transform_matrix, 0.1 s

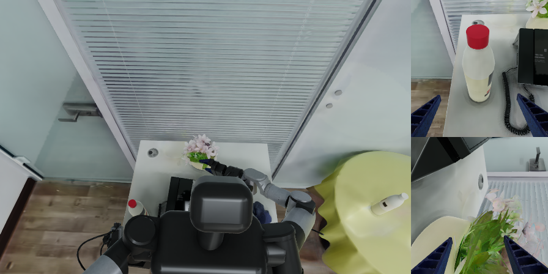R 464 36 110, 38 85 -35, 15 32 94, 67. L 116 340 190, 87 0 -50, 1 -100 0, 102. Camera -124 15 1278, 55 1 -83, 3 -100 1
right matrix: -0.912 0.148 0.383 0.464 0.411 0.317 0.855 0.036 0.006 0.937 -0.350 0.110; gripper: 0.067
left matrix: 0.499 0.006 0.867 0.116 0.003 -1.000 0.005 0.340 0.867 0.000 -0.499 0.190; gripper: 0.102

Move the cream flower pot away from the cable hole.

right matrix: -0.912 0.148 0.383 0.465 0.411 0.317 0.855 0.035 0.006 0.937 -0.350 0.109; gripper: 0.076
left matrix: 0.500 0.006 0.866 0.115 0.003 -1.000 0.005 0.340 0.866 0.000 -0.500 0.190; gripper: 0.103
